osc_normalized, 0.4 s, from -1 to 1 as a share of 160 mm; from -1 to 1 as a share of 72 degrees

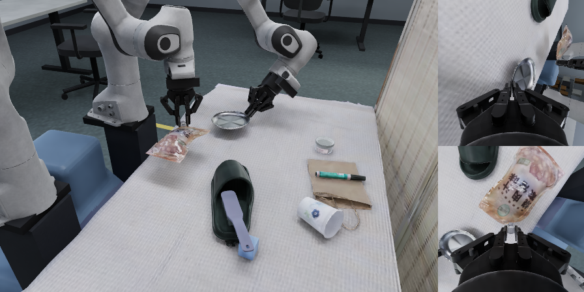R 274 130 105, 5 -7 -100, -86 -51 0, 18. L 441 344 57, -50 -48 -72, -54 -48 69, 4. Camera 657 -711 607, -25 80 -55, 95 31 1

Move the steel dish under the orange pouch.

[0.000, 0.002, -0.001, 0.000, 0.000, 0.000, 0.99, 0.002, 0.004, 0.003, 0.000, 0.000, 0.000, 1.00]
